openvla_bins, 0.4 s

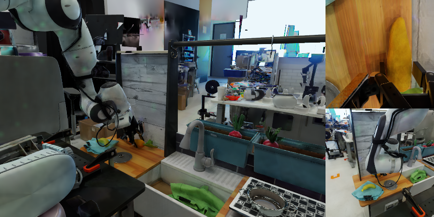R -122 171 1031, 29 79 54, 62 -59 52, 43. Camera 459, 0 -96 -26

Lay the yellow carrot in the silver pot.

129 129 128 128 129 129 118
